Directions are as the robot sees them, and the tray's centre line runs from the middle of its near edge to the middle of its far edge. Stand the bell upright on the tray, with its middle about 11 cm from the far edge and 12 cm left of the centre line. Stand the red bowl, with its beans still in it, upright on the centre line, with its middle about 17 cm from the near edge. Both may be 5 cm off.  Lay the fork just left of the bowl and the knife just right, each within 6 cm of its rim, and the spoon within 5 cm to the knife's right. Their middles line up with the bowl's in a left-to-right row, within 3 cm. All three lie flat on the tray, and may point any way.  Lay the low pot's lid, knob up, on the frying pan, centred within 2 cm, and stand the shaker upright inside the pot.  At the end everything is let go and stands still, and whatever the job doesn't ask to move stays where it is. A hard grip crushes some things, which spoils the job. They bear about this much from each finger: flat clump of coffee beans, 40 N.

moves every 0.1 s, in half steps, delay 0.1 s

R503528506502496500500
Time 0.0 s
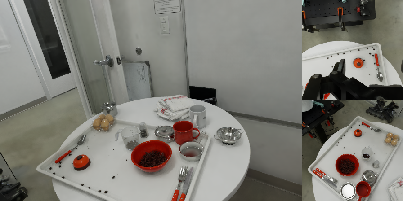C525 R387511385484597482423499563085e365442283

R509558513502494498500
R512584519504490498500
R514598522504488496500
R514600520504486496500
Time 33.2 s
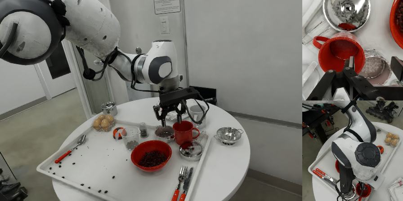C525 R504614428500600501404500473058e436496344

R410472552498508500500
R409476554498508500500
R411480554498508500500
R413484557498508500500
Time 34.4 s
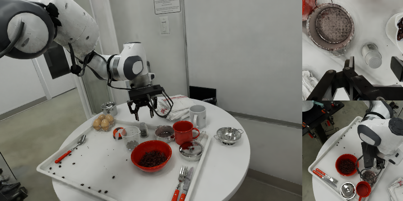C525 R476616448499600500403499478058e427496354

R483490522
R483490522
R481490522
R484490520
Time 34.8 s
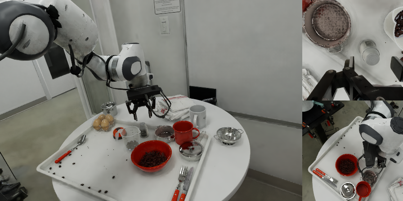C525 R474616449499600500402499478058e426497355

R488488517
R494488513
R497486510
R497486508
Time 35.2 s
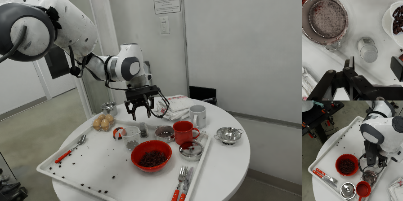C525 R473617451499600500402499478058e425498356

R497486508
R497486508
R497486508
R498488504
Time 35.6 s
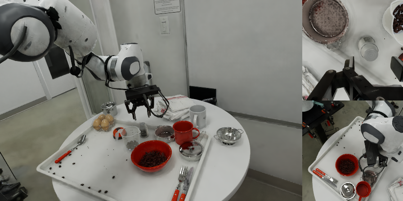C525 R473616452499600501402499479058e425498356

R498492500
R499494494
R501496492
R501496492
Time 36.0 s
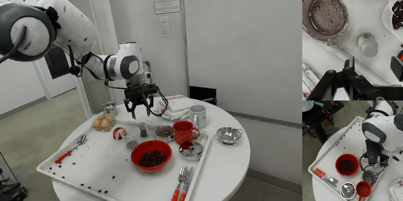C525 R473615452500600501402500480058e425498356

R501496494
R498496496
R498498496
R498500496
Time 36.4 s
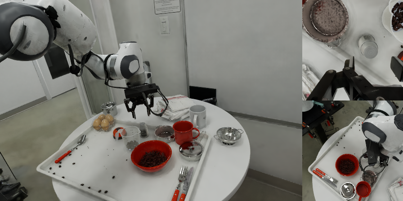C525 R473615452500600500402500480058e425497356

R498500496
R498502496
R498500498
hold
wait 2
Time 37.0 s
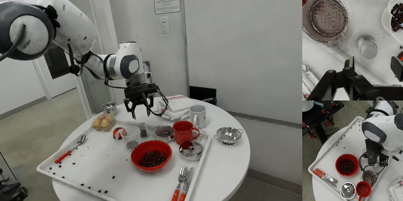C525 R473615451500600500402500480058e425497356

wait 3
R498524498
R496546496
R498544498
R502554504
R505556509
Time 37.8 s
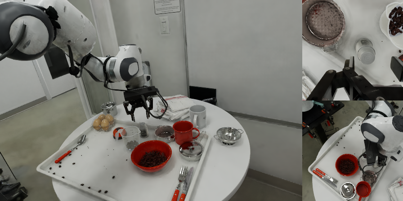C525 R472619449499600498402499479058e425498356

R505556513
R506544515
R508540517
R510534519
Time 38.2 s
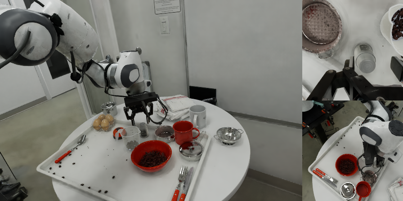C525 R471624448499600498402498479058e425501357

R512532521
R512534521
R512536521
R512536521
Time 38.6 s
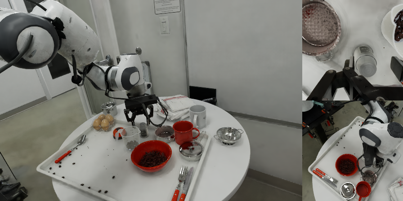C525 R471627448499600498402498479058e426502357

R512532521
R512526521
R512520521
R512516519
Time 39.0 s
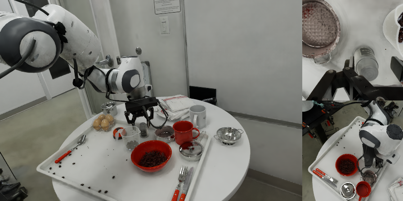C525 R471629448499600498402498479058e426504358

R512516519
R510514517
R507512513
R503506508
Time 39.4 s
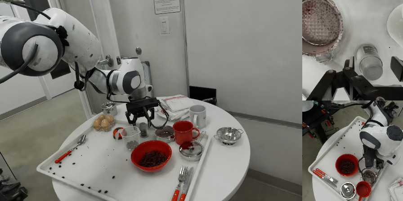C525 R472631450500600500402499479058e426507358

hold
hold
R500496498
R500496496
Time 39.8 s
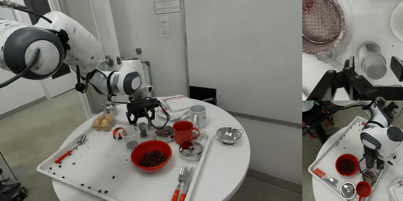C525 R473631452500600500402500480058e426508359

R498498496
R498498496
R498498496
R498498496
R498498496
R498498496
R498498496498500500460
R498498496498500500460
R496498496498500500460
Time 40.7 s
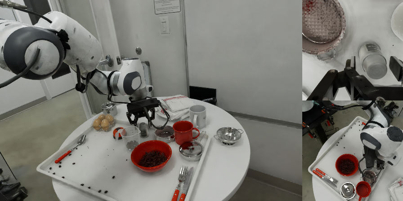C525 R473631451500600500402500480046e426508359

R496498496498500500460
R496498496498500500461
R496498496498500500462
R496472496498500500462
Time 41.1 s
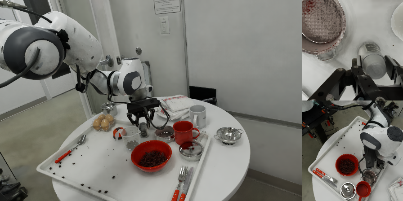C525 R473631451500600500402500480038e425507359

R496446496
R498422496
R498406496
R494428495
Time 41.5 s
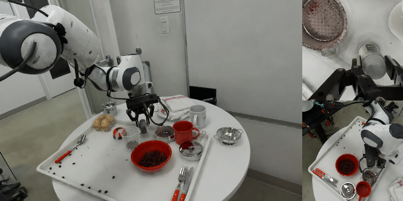C525 R474623452501600499402501480038e425503358

R493456493
R491484493
R491500495
R492504497
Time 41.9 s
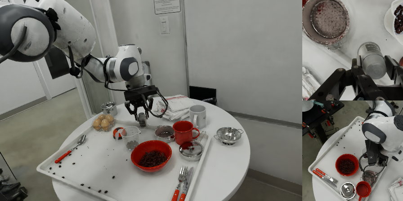C525 R473618451502600498402501479038e424498357

R494502499
hold
R498498504
R497496506
